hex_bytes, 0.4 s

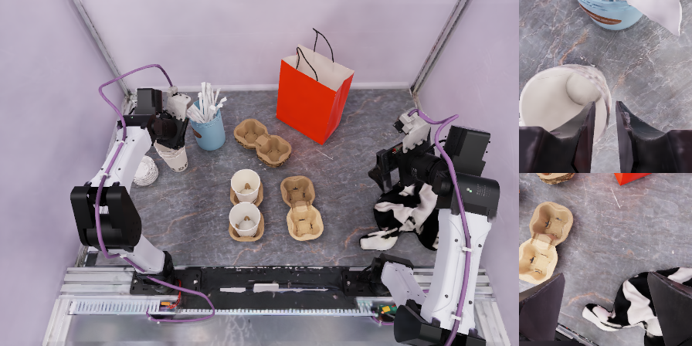R 282 650 387, -40 56 72, 87 -1 49, 85. L -273 796 568, 21 80 56, 90 6 -43, 20. Camera 953, -3 87 49, 100 3 0

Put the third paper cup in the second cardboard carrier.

8008008008008008000047F97FD804800800800C47
